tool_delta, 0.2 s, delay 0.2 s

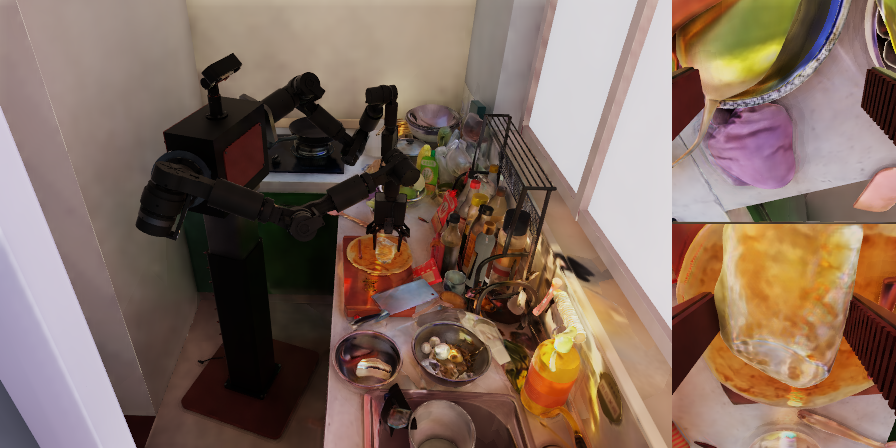R 166 985 1304, 1 99 17, -99 -1 12, 70. L 204 978 1744, 1 100 1, -34 1 -94, 86. Camera 1084, 0 56 83, 100 0 0

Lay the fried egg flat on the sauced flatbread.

R481504516499500497496 L500500500500500500500
